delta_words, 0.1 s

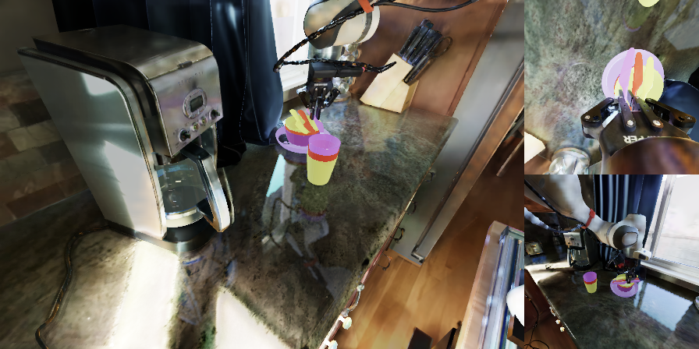R 172 337 771, 0 100 0, -99 0 -15, 15. Camera 426, 0 60 80, 100 0 0

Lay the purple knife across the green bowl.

R right 0 close 9
